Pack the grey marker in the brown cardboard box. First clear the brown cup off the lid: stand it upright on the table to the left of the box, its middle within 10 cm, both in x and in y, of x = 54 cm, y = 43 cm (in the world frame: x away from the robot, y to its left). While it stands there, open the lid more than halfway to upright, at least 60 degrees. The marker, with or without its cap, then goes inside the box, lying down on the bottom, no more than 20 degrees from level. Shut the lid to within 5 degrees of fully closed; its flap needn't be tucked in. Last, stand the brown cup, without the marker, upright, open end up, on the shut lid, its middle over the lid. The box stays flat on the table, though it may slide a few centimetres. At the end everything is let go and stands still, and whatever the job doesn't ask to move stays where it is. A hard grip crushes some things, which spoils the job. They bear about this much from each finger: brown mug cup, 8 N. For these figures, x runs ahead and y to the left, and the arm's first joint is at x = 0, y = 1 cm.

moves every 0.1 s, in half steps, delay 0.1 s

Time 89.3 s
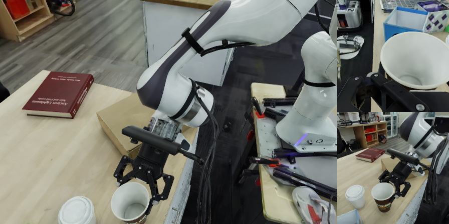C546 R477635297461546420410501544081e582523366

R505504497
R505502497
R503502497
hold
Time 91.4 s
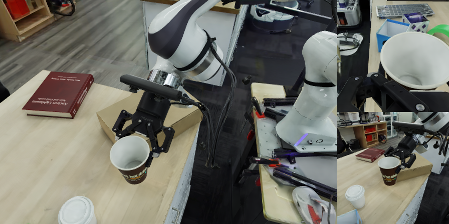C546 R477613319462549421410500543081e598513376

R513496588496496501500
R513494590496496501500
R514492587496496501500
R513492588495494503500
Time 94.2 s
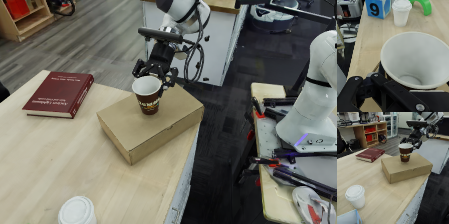C546 R483616378465549420409503541081e595514390

R489504507498494508500
R491504508498494506500
R491504508
R492502504
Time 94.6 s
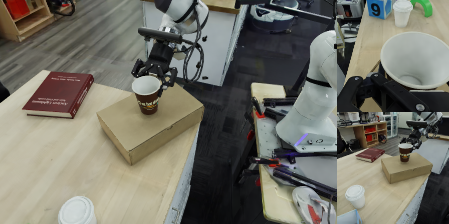C546 R482617379466548419408501539081e593515390

R496500501
R499496497
R501496498
R501496498
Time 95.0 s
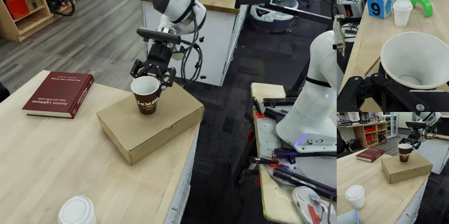C546 R481617379467548419407500538081e591516390

R501496496
R501496496
R501496498
R501496496
R501496498
R501496498
R501496498
R501496498
R501496498
R503498497
R503498497
R503500497
hold
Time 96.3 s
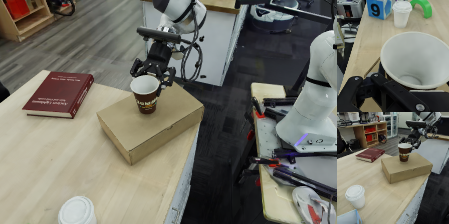C546 R481617379466547419407500538081e592516390

hold
hold
hold
hold
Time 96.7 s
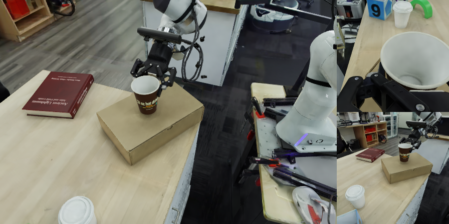C546 R482617379467547418408500538081e592516390

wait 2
R499508502
R499512502
R499518502
R499522504
R497526503
R496528505
R494532504
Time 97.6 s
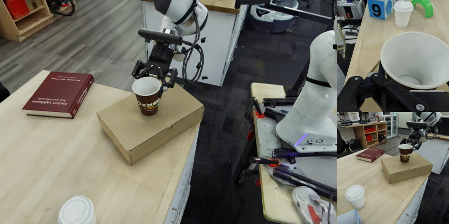C546 R482618379466547418408501539081e592516390

R492528504
R492524506
R492520506
R492518506
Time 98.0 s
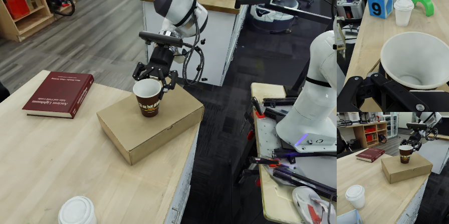C546 R483619378466547418408502539081e591516390

R490516505
R490516505
R492514506
R492510504
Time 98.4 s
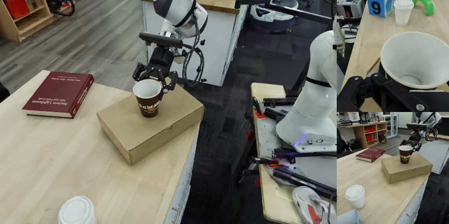C546 R483621379466547419408501539081e591516390

R492506504
R492500504
R495498503
R497498501
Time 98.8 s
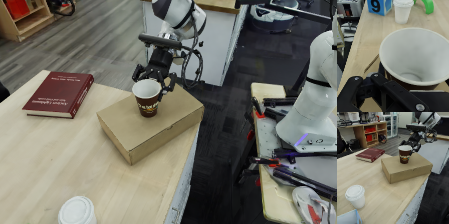C546 R482622379466548419408500538081e590517390

hold
hold
hold
R502498501498500499507
R502498501498500499507
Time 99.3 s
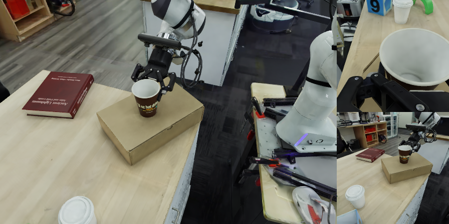C546 R481622379466548419408500538082e589517390

R502498501498500499505
hold
hold
hold
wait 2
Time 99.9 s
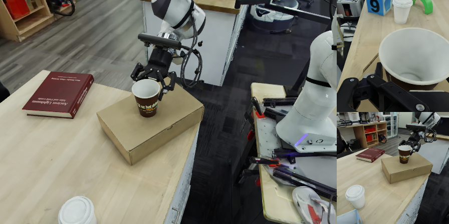C546 R481622379466547419408500538088e589517391

hold
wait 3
R504500508
R507500517
R513496532
